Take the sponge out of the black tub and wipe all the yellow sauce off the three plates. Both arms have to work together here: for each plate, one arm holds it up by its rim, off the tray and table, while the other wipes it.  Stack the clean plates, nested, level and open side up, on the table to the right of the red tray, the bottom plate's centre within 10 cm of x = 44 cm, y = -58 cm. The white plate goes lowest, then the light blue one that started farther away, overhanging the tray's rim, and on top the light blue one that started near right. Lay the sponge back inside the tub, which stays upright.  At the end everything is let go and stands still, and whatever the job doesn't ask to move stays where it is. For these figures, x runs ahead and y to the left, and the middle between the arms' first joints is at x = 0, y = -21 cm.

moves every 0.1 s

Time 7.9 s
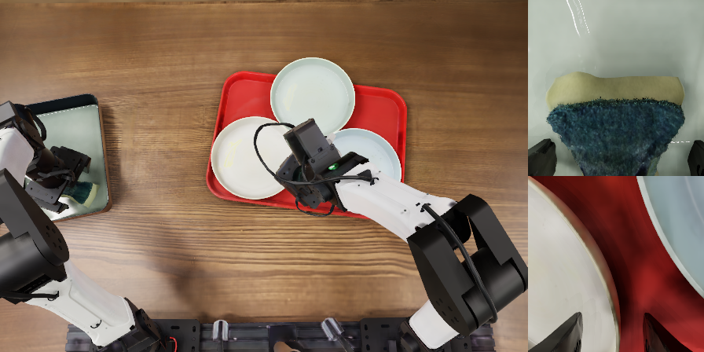C572 R512719317467591524572540443038 L403721312501600498536501593079

hold
hold
R501501499500500499463 L499499500500500500460
R501501500500500499463 L499499500501500500460
R501497501501500500488 L499499501501500500471
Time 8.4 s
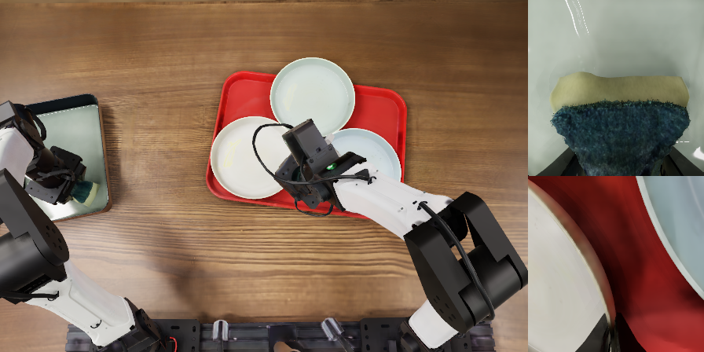C572 R512720317468592523572540443004 L402721312501600498536501593039

R502497500 L501500500500500500488
R502497500 L501500500500500500492
R502497500 L500500500500500500492
R502497500 L500500499500500500492
R499488505503501501498 L497490504502500502490
R495478509505501502498 L495480509504500503490
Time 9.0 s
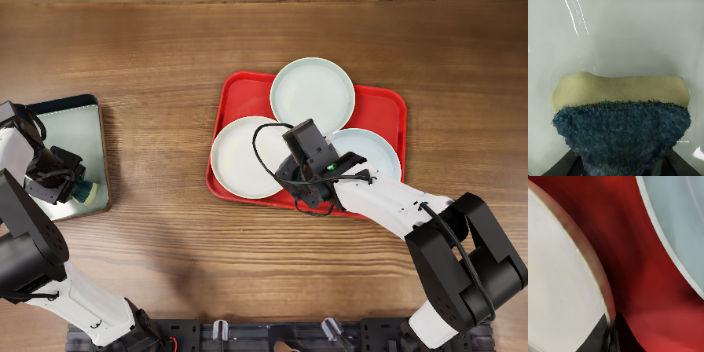C572 R512720317468592524572540443004 L402720312501600498536501593037

R492464510506500503498 L490456517508500505490
R487451511507500505498 L487435522511500507490
R479442495507500507498 L500419522511502506490
R472438479506501507498 L515414519510504505490
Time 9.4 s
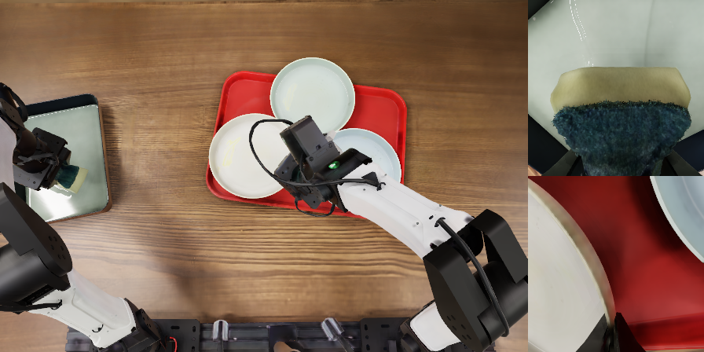C572 R511710313470592524574538444003 L402703316499600502538498592037

R483452473501513504498 L547431509504507502490
R496466480498526502498 L568449502500508500490
R502478495499525502498 L581470498497505499490
R498482505501518504498 L581482499498502499490
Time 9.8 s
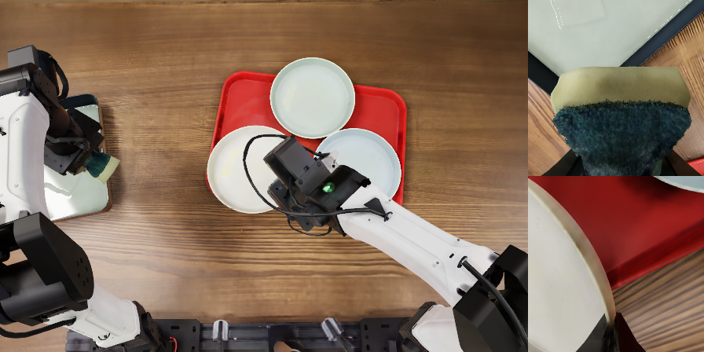C572 R511704303477594524565533432003 L425688317501600498551501586037

R494483510504510505498 L579488504
R492483509504505505498 L579491506502495500490
R492483509504502505498 L579492507502493500490
R491483508504501505498 L578492509503492500490
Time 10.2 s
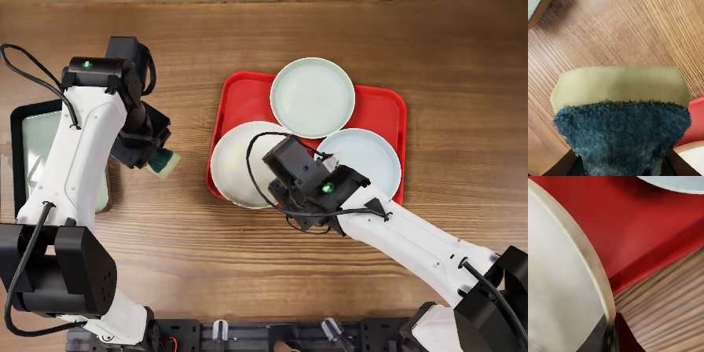C572 R511703305477594526561534428003 L453686319500600498556502583037

R493485507503501505498 L578493513503491500490
R495491504502500503498 L579498513501491499490
R497496502 L575500511500490499490
L570499511501489499490
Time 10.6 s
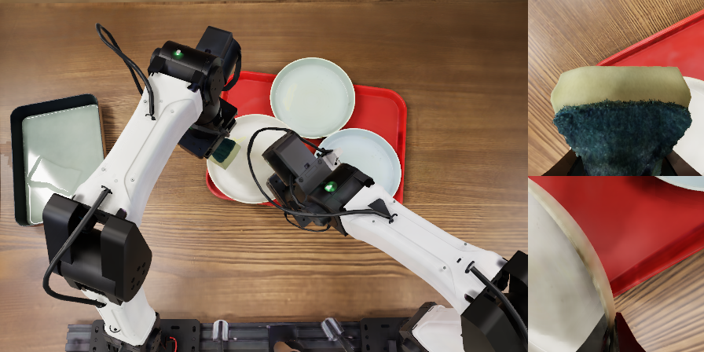C572 R510700306475593528559537429003 L480685323500600500555500583037

L552499506500487500490
L535500501498485501490
L516500499498487501490
L507500501500490500490
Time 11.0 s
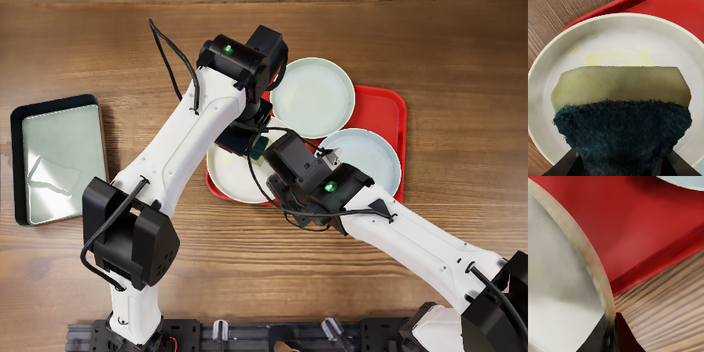C572 R510700306475593528559538429003 L492685324500600499548501588037

L502501501500493500490
L501501500500495500490
L501500501500497500490
L501500500
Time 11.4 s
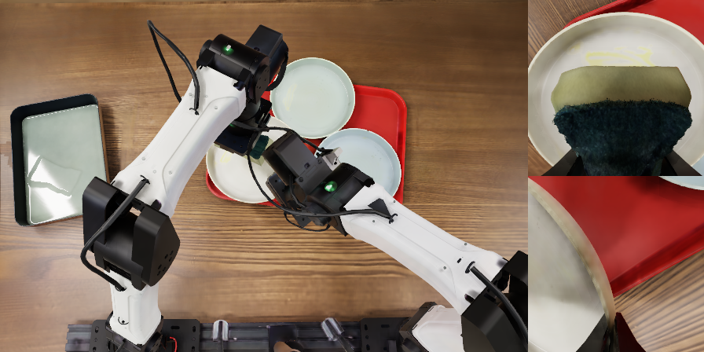C572 R510700306475593528559538429003 L492685324500600499544501590037

hold
hold
hold
L498510495497500501505
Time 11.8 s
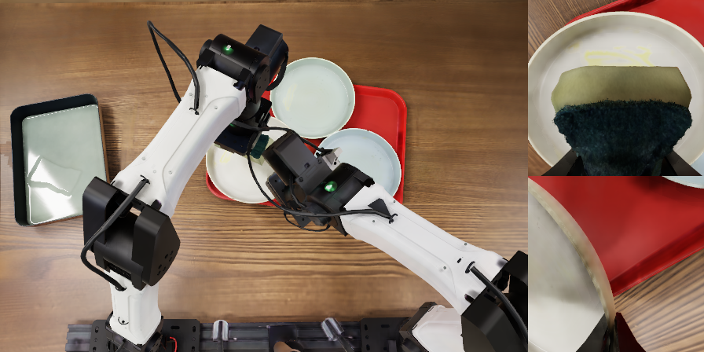C572 R509700306475593528559538429003 L492685324500600499543501590037

L496519490494499501500
L495535484491499501500
L495546481490499499500
L500545486492499496500
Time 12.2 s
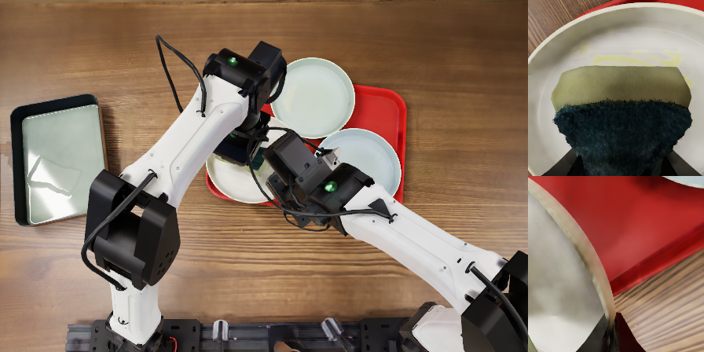C572 R509700306475593528559538429003 L491695320499600492543507590037

L505538492495500494500
L514524514501502493500
L519515530505505494500
L514509529503509496500
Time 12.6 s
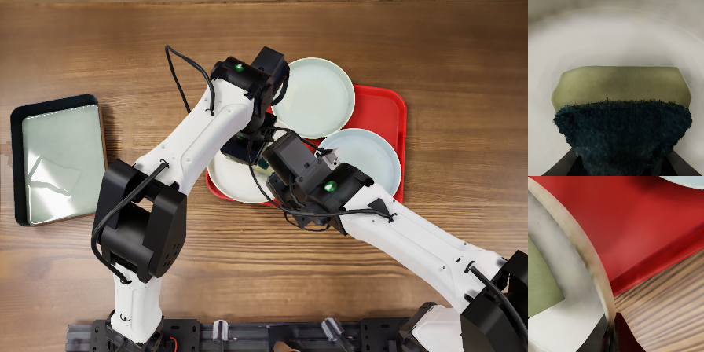C572 R510700306475593528559537429003 L496701325506600495544502590037

L506508520501512498500
L488508500497509501500
L474508486494504502500
L470507470494498502500
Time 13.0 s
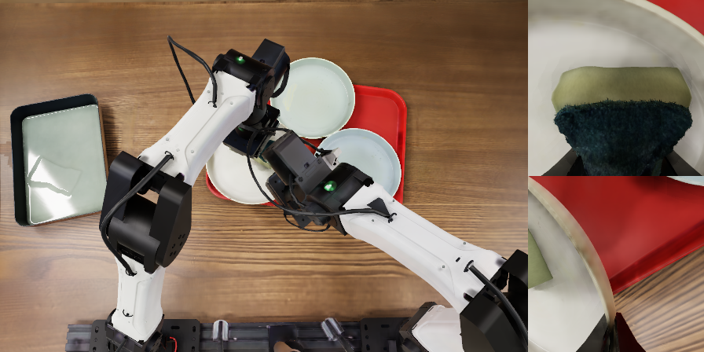C572 R509700305474593526560537429003 L496702327507600494549502587037

R501499502 L469504457495493503500
R503498505503503499498 L482502460498489502500
R504498506503503499498 L494503468499486501500
R504498505502503499498 L501504485500485501500
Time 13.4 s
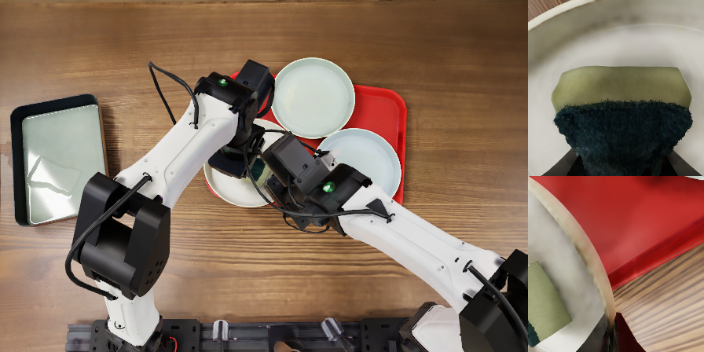C572 R509701305474593526561536430003 L491702318507600494540503592037

R502498504502503500498 L506503495500487501500
R500498502 L507503510501494500500
R499498501 L509503522501500500500
R499499498 L512505528501509500500
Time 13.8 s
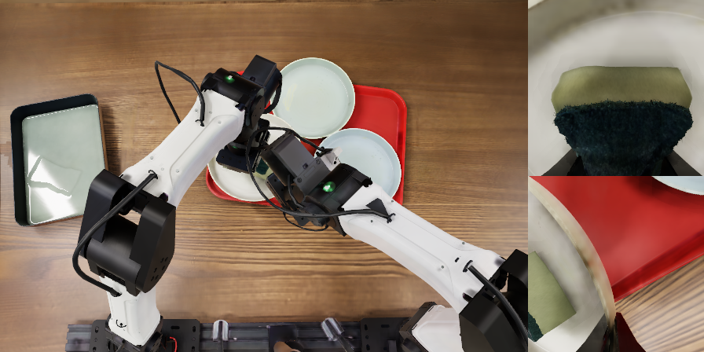C572 R510700307477592530559538429003 L495701322508600496534501594037

R498500495498498502498 L513507529501516500500
R497500494497497502498 L507507521500519501500
R497500494498497502498 L501508514499519501500
R497500494498497502498 L486508498497512502500
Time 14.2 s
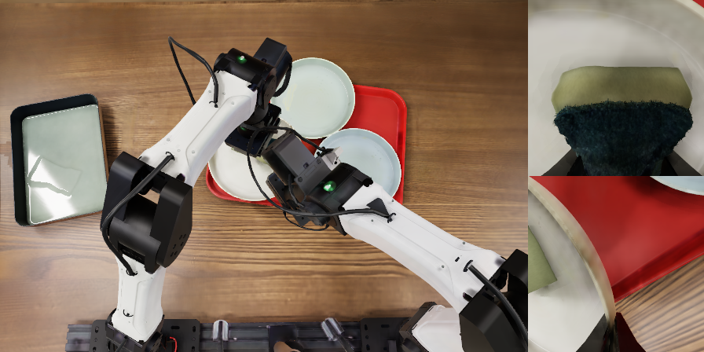C572 R510700307476592529558538428003 L498701329508600495547501589037

R498500495 L475507486495507503500
R500500497 L470507469495499503500
R502499500 L470504458496494503500
R504498505503501498498 L481502461498489502500
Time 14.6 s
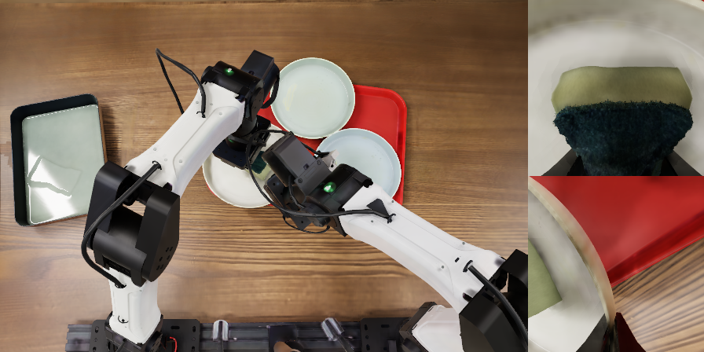C572 R508701304472593524560537429003 L492702321507599493547503588037

R504497506503503498498 L493502469499486502500
R505498506503503498498 L501504484500485502500
R503499505502503498498 L505505494500486501500
R501499503 L507505509500493500500
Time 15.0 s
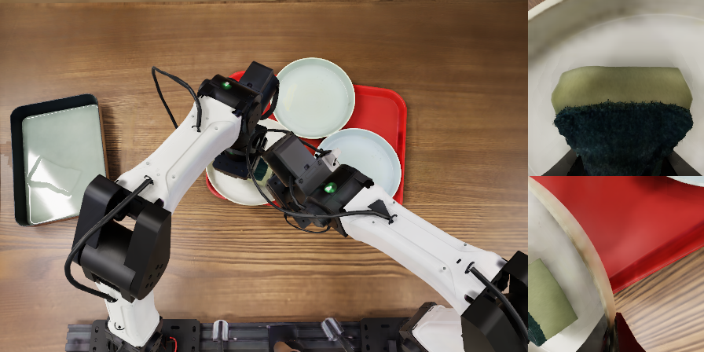C572 R510700305475593528560538430003 L493701318508600495534502594037

L507505520500500500500
L507493521502507500500
R496500498 L505481516504511499500
R496501497498498502498 L503467511506510499500
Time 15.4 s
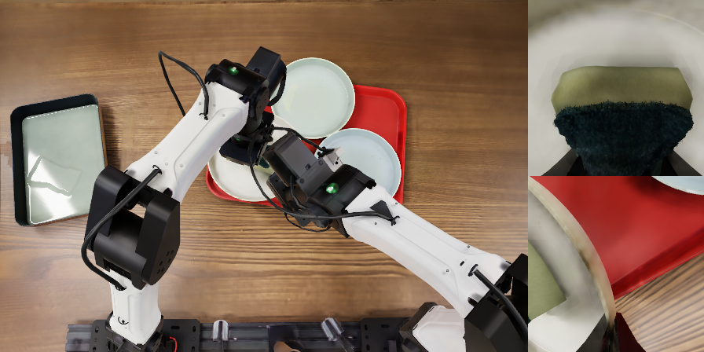C572 R510699306475592531558540429003 L496698324509600497537499593037

R497504496497498501498 L502458511507508500500
R499507495497498499498 L492462502503506506500
R501507496497499499498 L482468495501505511500
R502507497498499498498 L485484496501504510500
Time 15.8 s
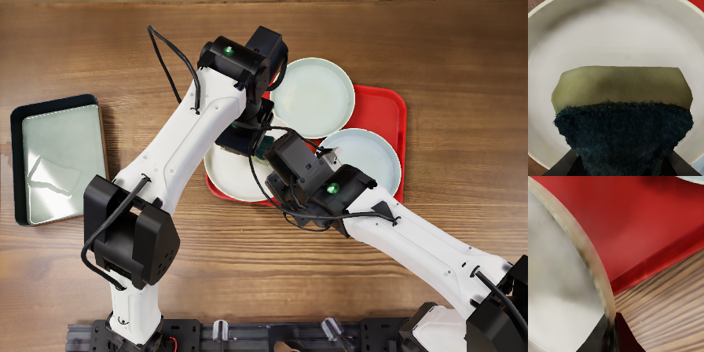C572 R509698306473591530558540429003 L494686323504600497540501592037

R502507498 L491495502502503507500
R502507498 L495499503502503504500
R502507498 L496500502501503503500
R502505499 L496500501501503503500
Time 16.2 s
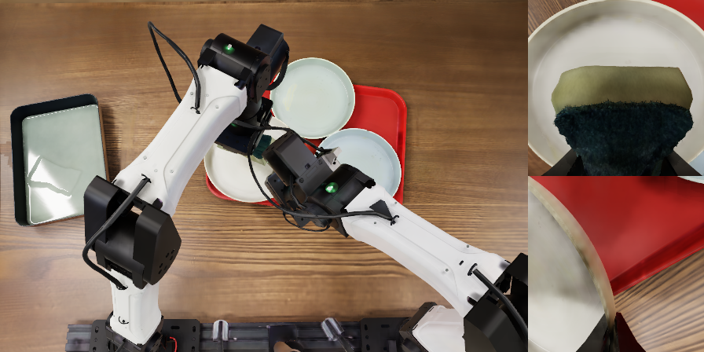C572 R509699306473592529559539429003 L493685324502600498541502591037

R502504499 L496500501501503503500
R502503499 L497500501501503502500
R502502499
R502502499
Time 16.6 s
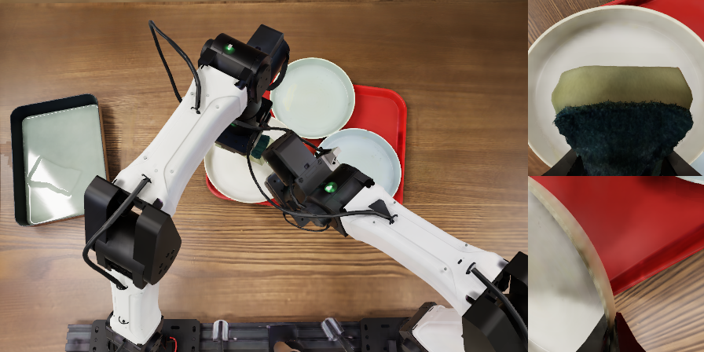C572 R509699306473592528559539429003 L492685324500600498543502590037

R501502499
R501501499
R501501499
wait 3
R513501504500503500498
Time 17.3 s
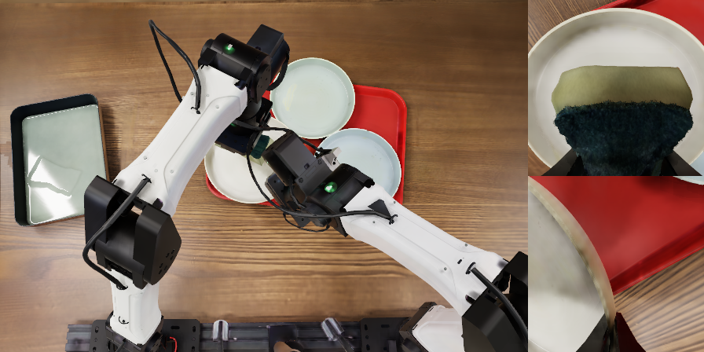C572 R509700306474592528559538429003 L492685324499600499543502590037

R525501508500505500498
R549500515500507500498
R565495521501508501498
R576491523502504502498
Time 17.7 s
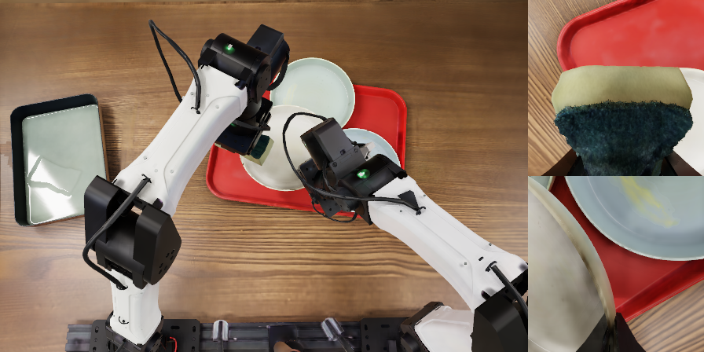C572 R527701312479593530551536422003 L492685324499600499543502590037

R578493522502499502498
R577495519502493502498
R575496518502488502498
R572495518503485503498
